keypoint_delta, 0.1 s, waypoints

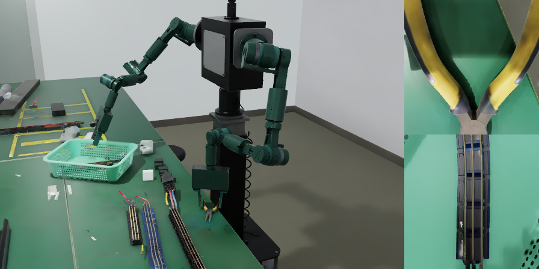R -536 744 1962, -41 90 -13, -32 -1 95, 79. L 34 881 1564, 0 100 -1, 99 0 -14, 79. Base. Camera 907, 0 34 94, 100 0 0

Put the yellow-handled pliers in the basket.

R500500500502499495499499504 L500503499505500502496500501 B500500500
